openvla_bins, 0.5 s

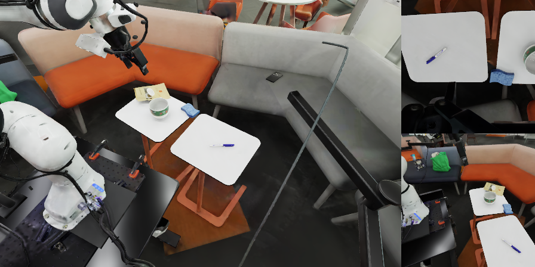R -223 -225 744, 24 54 81, -77 -40 50, 87. Camera 939, 0 -64 -76

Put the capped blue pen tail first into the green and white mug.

206 169 193 125 143 183 254
